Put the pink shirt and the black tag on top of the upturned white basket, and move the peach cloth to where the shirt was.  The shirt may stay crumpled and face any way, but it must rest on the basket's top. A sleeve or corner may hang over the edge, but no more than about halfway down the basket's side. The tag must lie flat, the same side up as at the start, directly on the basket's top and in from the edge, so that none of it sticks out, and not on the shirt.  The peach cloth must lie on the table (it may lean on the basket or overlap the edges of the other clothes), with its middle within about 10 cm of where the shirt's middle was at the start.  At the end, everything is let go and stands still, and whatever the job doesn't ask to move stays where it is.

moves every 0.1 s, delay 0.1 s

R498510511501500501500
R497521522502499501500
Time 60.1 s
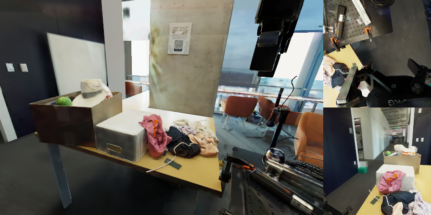C518 R536504299493600493433491426089e657420278

R495530532503499502500
R496526530503499502500
R495528534504499502494
R494528536504498502494
R494531541505498502495
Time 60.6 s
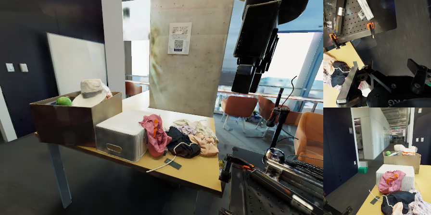C518 R535513307491600495434491426085e654419279

R495525533504498502500
R495527534504499502500
R494528536504498502500
R494531540505498502500
R496525533504498501500
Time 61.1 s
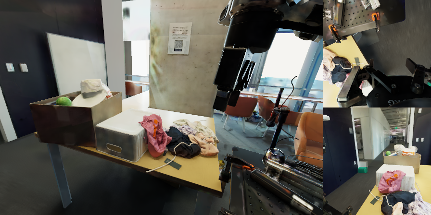C518 R533522317488599499435492425083e648418281

R495527534504498501494
R494528536504498502494
R493532540505498503495
R496526533504499502500
R496528534504499501500
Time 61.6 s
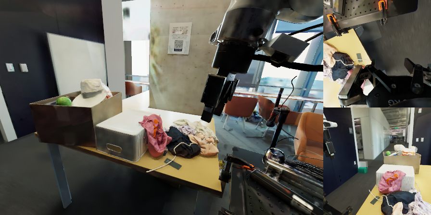C518 R532532328486599503436493424076e641416285

R495528536504498502500
R493531540505498502500
R495526533504498502500
R495528534503498501494
R494530535504498502494
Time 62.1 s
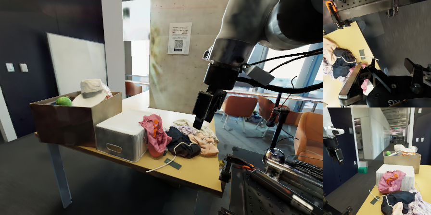C518 R531542339484598507436495423076e631416292

R493532540504498502495
R494526533504498502500
R494528535503498501500
R492529537504498502500
R490531542505497502500
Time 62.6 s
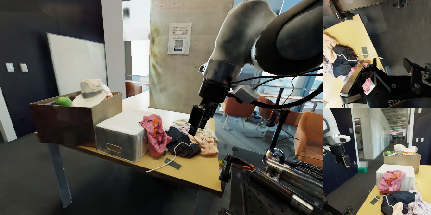C518 R530552348481598511437496422070e622417299

R491526535504498502500
R491529535503498502494
R490531536503498502494
R489533540504498503495
R491527534504498502500
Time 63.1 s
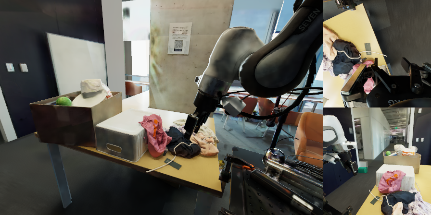C518 R529562359479597514438498421064e613421309

R492531534503499502500
R491533533504499502500
R490537536504499503500
R491529528503499502500
R491533527502499502500
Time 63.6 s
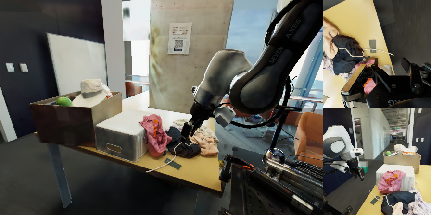C518 R528573370477596518439500420064e603427318

R491535528502499503500
R491539532503498503500
R494532528503498503500
R495535529503498502495
R495537529503498503495
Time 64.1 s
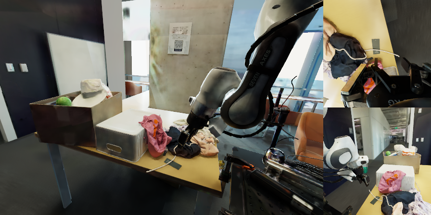C518 R527584377475595519439500421063e594436327

R495539529503497503500
R495533526502497503500
R496532524502498502500
R495527522502498502500
R494523520502498502500
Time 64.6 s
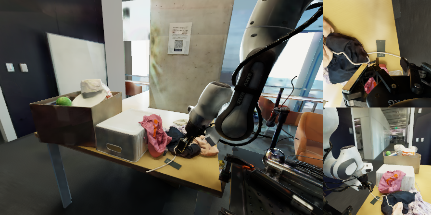C518 R527596383473594520440500420059e588445335

R494520518502498502500
R495516517502498502500
R496513516502498502500
R497511514502498502500
R497510514502498502500
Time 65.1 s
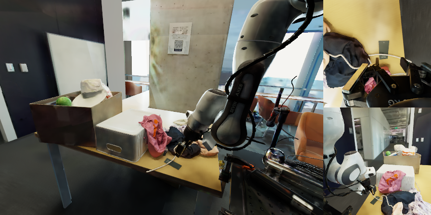C518 R527603387473594521440500420059e586452339

R497510513502498502500
R497510513502498502500
R498508511502498502500
R498505510502498502500
R498502509502498502500
